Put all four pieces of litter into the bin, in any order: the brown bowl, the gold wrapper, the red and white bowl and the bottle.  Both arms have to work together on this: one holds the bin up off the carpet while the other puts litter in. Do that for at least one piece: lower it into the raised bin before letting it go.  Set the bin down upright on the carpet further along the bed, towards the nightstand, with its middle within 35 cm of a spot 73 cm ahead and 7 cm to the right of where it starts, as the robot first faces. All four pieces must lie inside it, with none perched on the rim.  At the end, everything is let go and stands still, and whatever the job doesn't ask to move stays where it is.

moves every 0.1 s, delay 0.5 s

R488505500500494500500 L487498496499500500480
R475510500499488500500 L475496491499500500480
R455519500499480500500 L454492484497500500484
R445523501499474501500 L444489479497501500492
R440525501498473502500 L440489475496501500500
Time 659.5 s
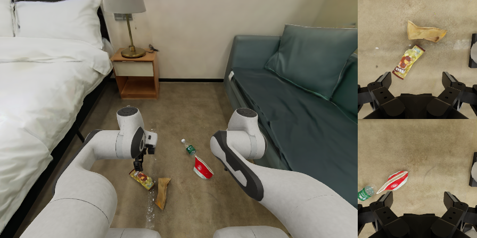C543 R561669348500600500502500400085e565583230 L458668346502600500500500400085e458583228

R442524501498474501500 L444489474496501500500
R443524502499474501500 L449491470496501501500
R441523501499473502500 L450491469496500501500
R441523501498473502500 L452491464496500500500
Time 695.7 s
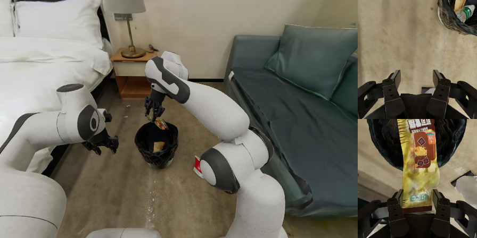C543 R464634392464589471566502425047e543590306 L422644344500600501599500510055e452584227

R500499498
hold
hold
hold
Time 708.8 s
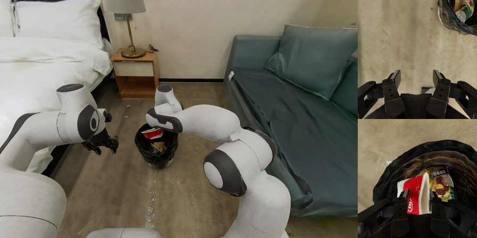C543 R476678414489598517554520418029e544589305 L422644344500600501599500510055e452584227

R500518502
R500512502
R500509501
R500504501500500500527
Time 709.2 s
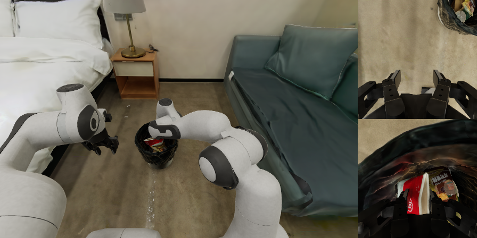C543 R476697414489598517554520418029e542593310 L422644344500600501599500510055e452584227

R500503501500500500527
R500502501500500500527
R499502501500500500520
R499501502500500500511
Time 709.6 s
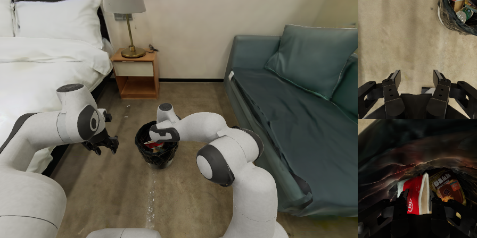C543 R476703414489598517554521418029e541595312 L422644344500600501599500510055e452584227

R499501502
hold
hold
hold
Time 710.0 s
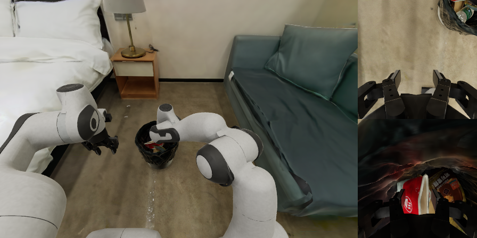C543 R476704414489598517554520418048e541595313 L422644344500600501599500510055e452584227

hold
R501492498
R502484497
R504466494
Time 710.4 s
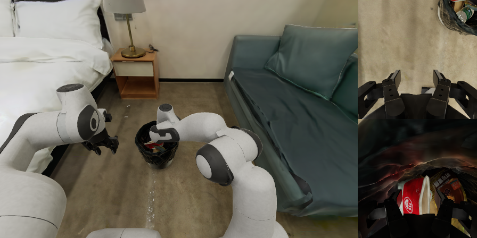C543 R476704414489598517554521418055e541595312 L422644344500600501599500510055e452584227

R505454492
R505446490
R504445490
R502447484497500499500
R503449478495500497500
R502452469493500496500
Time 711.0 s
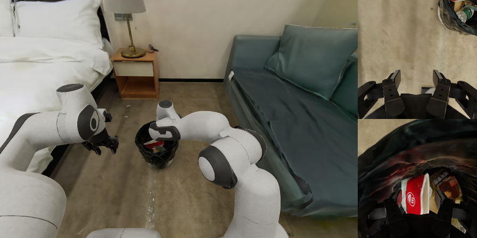C543 R476695413489598518554521418055e543592309 L422644344500600501599500510055e452584227

R500455464492500495500
R499465465491500495500
R499472469492500496500
R501483479494500497500
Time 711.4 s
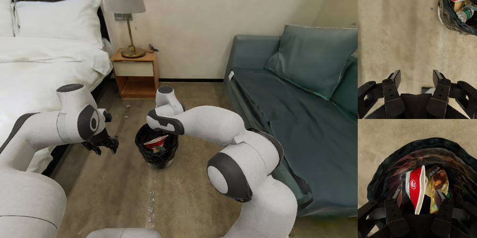C543 R478672408490598516554518418055e546585299 L422644344500600501599500510055e452584227

R501487484496500498500
R500493492
R500498497
R500501499
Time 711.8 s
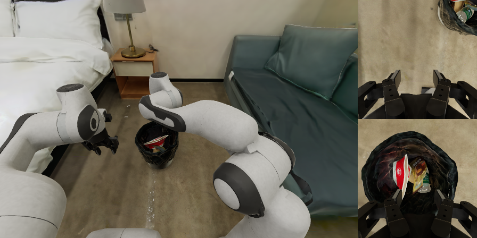C543 R478655394497600505555505417055e547582292 L422644344500600501599500510055e452584227

hold
hold
hold
hold
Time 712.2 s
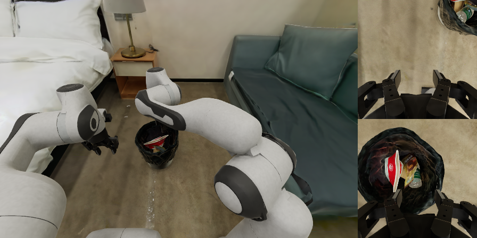C543 R478650389500600500555500416055e547581291 L422644344500600501599500510055e452584227

hold
hold
hold
hold
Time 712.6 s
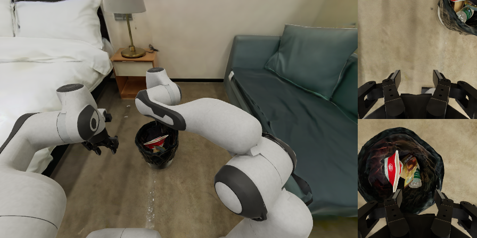C543 R478650389500600500555500416055e548581291 L422644344500600501599500510055e452584227

hold
hold
hold
hold
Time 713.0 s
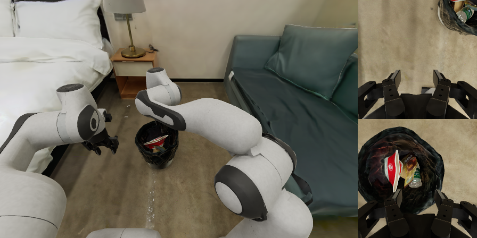C543 R478650389500600500555500416055e548581291 L422644344500600501599500510055e452584227

hold
hold
hold
hold
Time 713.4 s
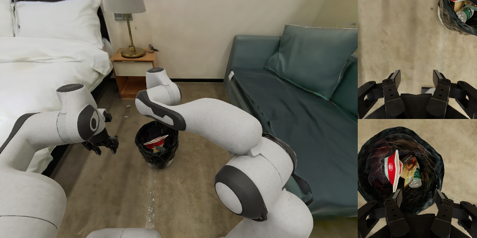C543 R478650389500600500555500416055e548581291 L422644344500600501599500510055e452584227

done
